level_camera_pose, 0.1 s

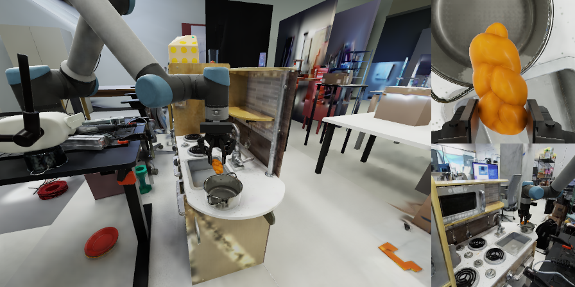R 5 289 528, 1 100 0, -100 1 4, 33. Camera 405, 0 39 92, 100 0 0
R501572382501600500400501504033

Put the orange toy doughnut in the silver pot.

R501574368500600501400500504000
